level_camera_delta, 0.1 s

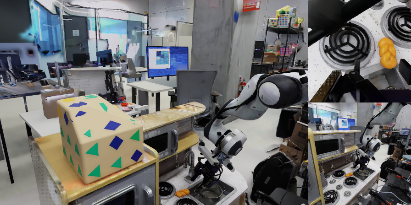R 209 694 902, -64 76 -13, -31 -10 95, 66. Camera 777, 0 28 96, 100 0 0

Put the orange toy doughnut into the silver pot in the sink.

R490510516499504502499
